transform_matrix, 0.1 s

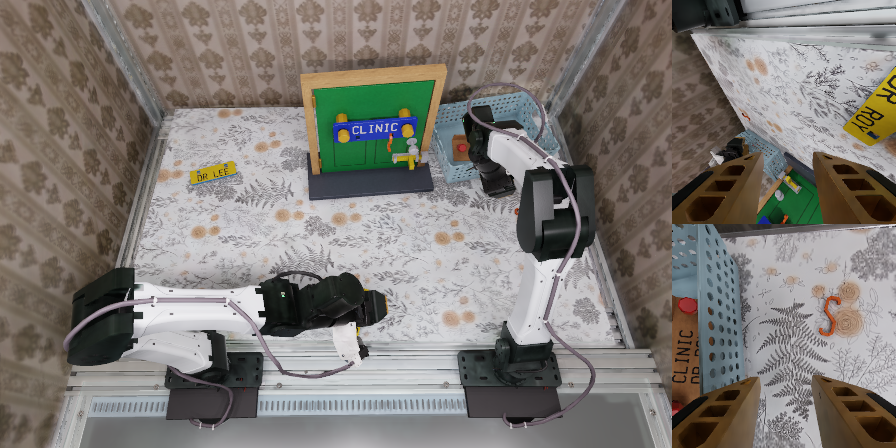R 422 -351 86, 19 -50 -84, -98 -10 -16, 38. L 100 -25 125, 29 -65 -70, 13 75 -65, 38. Camera -181 22 950, 49 3 -87, 0 -100 -3
right matrix: 0.003 -0.982 0.189 0.422 -0.858 -0.100 -0.504 -0.351 0.513 -0.160 -0.843 0.086; gripper: 0.038
left matrix: -0.946 0.132 0.295 0.100 -0.099 0.750 -0.654 -0.025 -0.307 -0.648 -0.697 0.125; gripper: 0.038

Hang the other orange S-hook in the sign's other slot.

right matrix: -0.058 -0.998 0.012 0.399 -0.864 0.044 -0.501 -0.371 0.500 -0.040 -0.865 0.070
left matrix: -0.946 0.132 0.295 0.100 -0.100 0.750 -0.654 -0.025 -0.307 -0.648 -0.697 0.125
